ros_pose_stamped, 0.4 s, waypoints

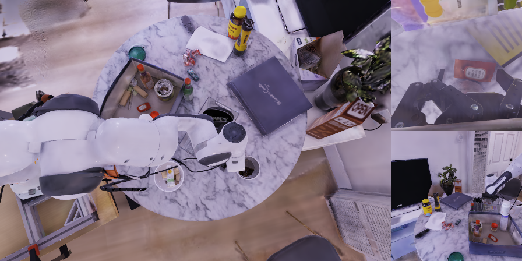R 687 -297 11, 7 -21 -98, 93 38 -2, 88. Camera 500 -288 942, 10 20 -98, 90 -44 0
pose: {position: {x: 0.6873, y: -0.2974, z: 0.0113}, orientation: {x: 0.553, y: 0.826, z: -0.068, w: 0.088}}
gripper: {position: 0.0882}

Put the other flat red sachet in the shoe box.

pose: {position: {x: 0.6908, y: -0.2966, z: 0.0080}, orientation: {x: 0.554, y: 0.825, z: -0.060, w: 0.089}}
gripper: {position: 0.0878}
